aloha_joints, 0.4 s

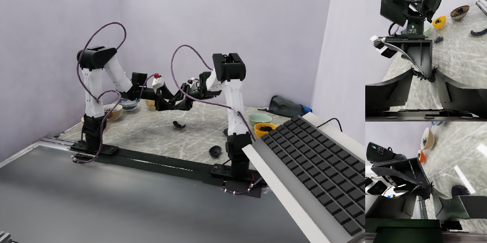R joints 30 120 75 14 -60 38, 329 69 130, -6 96 -25, 43 -20 -88, 45. L joints -17 94 34 47 58 36, 328 69 136, 24 -96 -12, -89 -18 -41, 62. Camera -875 -388 592, 87 30 -40, 32 -95 0
[-0.300, 1.645, 0.595, 0.813, 1.016, 0.633, 0.72, 0.528, 2.092, 1.302, 0.249, -1.042, 0.668, 0.53]

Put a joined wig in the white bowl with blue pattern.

[-0.300, 1.644, 0.594, 0.811, 1.024, 0.636, 0.63, 0.527, 2.094, 1.302, 0.254, -1.045, 0.675, 0.75]
